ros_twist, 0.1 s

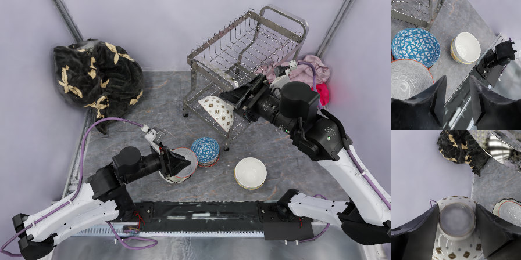R 222 -65 439, 75 63 -21, 11 -44 -89, 51. L 128 72 236, 50 -83 -22, -64 -53 55, 32. Camera -170 9 954, 50 3 -87, 1 -100 -3

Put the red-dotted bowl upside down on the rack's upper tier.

right_twist: {linear: {x: 0.060, y: 0.001, z: 0.134}, angular: {x: -0.20, y: -0.45, z: -0.12}}
right_gripper: {position: 0.010}
left_twist: {linear: {x: 0.030, y: 0.019, z: -0.010}, angular: {x: 0.48, y: 0.10, z: 0.00}}
left_gripper: {position: 0.032}
